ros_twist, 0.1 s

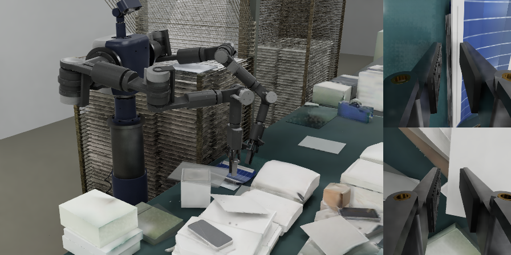R 580 -186 206, -1 1 -100, 56 -83 -1, 18. L 554 251 57, -15 -43 -89, -28 -84 46, 17. Camera 943 -1677 951, -32 88 -34, 94 34 0

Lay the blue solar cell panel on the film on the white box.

right_twist: {linear: {x: 0.000, y: 0.000, z: 0.000}, angular: {x: 0.00, y: 0.00, z: 0.00}}
right_gripper: {position: 0.019}
left_twist: {linear: {x: -0.001, y: 0.004, z: -0.011}, angular: {x: 0.00, y: 0.00, z: 0.00}}
left_gripper: {position: 0.018}
